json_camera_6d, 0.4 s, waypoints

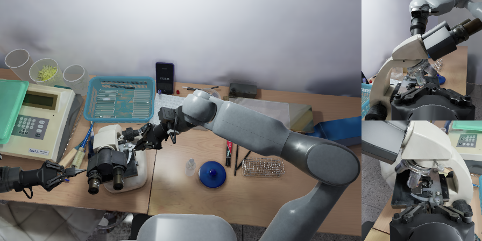R -157 100 918, -69 46 56, -23 -87 43, 9. L -311 161 840, 94 -9 34, 24 87 -43, 0. Camera 1069, 1 -45 -89
{"right": {"position": [-0.157, 0.100, 0.918], "rotation": [-0.685, -0.167, -0.710, -0.234, -0.872, 0.431], "gripper": 0.009}, "left": {"position": [-0.311, 0.161, 0.840], "rotation": [0.253, -0.486, -0.837, 0.238, 0.869, -0.433], "gripper": 0.000}}

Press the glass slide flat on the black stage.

{"right": {"position": [-0.166, 0.135, 0.904], "rotation": [-0.588, -0.229, -0.776, -0.234, -0.870, 0.434], "gripper": 0.000}, "left": {"position": [-0.311, 0.161, 0.840], "rotation": [0.253, -0.486, -0.837, 0.239, 0.869, -0.432], "gripper": 0.000}}
